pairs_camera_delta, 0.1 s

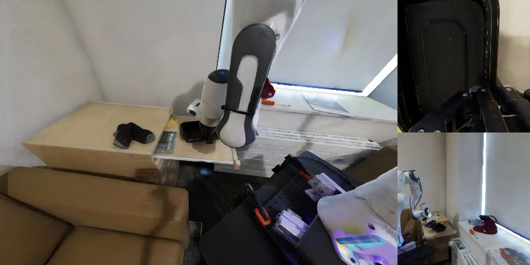R 27 32 614, -10 52 85, 17 85 -50, 12. Camera 409, 6 -77 -64

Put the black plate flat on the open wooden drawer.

position x=-3 y=-1 z=+2 rotation rx=+0.1 ry=-0.3 rz=+0.0 grip=-11
